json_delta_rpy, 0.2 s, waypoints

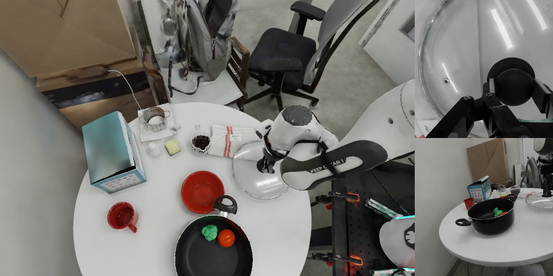R 457 -173 77, 0 1 -100, -8 100 1, 46. Camera 602 178 888, 11 -45 -89, -97 -24 0

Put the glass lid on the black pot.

{"arm": {"position": {"x": 5.6, "y": 32.5, "z": 90.9}, "rotation": {"roll": -0.6, "pitch": 0.1, "yaw": -0.6}, "grip": 0.06}}
